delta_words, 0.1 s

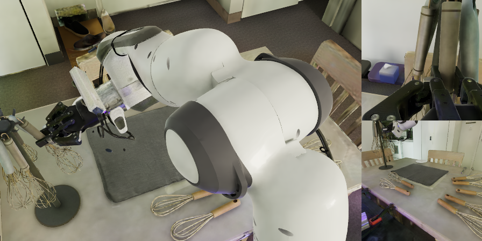R -345 637 463, -85 22 -48, -50 -6 87, 20. Camera 958, 0 77 63, 100 0 0

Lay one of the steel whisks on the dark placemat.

R left 9 down 4 away 21 tipaway 4 ccw 9 tipright 3 close 19
